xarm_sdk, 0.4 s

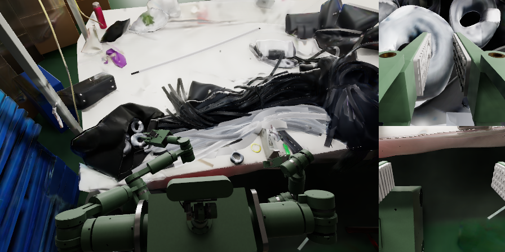R 318 -435 138, 29 1 -96, -2 -100 -2, 85. L 581 263 92, 46 69 -55, 84 -55 2, 21. Camera -124 30 1277, 54 -3 -84, -7 -100 -1
right.set_servo_cartesian([318.1, -434.6, 138.2, -178.8, -17.0, -1.6])
right.set_gripper_position(850)
left.set_servo_cartesian([580.8, 262.6, 92.5, 178.4, -56.4, 58.0])
left.set_gripper_position(206)

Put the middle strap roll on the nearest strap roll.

left.set_servo_cartesian([593.2, 233.4, 118.3, 185.8, -51.7, 44.4])
left.set_gripper_position(0)
